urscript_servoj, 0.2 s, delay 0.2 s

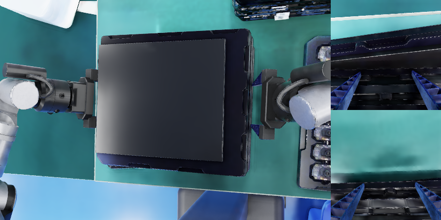R joints -27 -46 22 -94 -74 78 27, 345 -161 46, 1 44 -90, -100 3 1, 103. L joints -30 58 -26 -80 90 76 -8, 361 255 49, -1 -44 -90, 100 -3 0, 103. Camera 309 -203 924, 2 31 -95, 1 -95 -31
servoj([-0.4784, -0.8033, 0.3904, -1.6444, -1.2983, 1.3542, 0.4681]) # right
rq_move(0) # right
servoj([-0.5284, 1.0087, -0.4579, -1.3974, 1.5675, 1.3271, -0.1337]) # left
rq_move(0) # left

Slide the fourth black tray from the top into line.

servoj([-0.5022, -0.7763, 0.4031, -1.6561, -1.2888, 1.3627, 0.4882]) # right
servoj([-0.5058, 1.0199, -0.4455, -1.4282, 1.5870, 1.3209, -0.1471]) # left
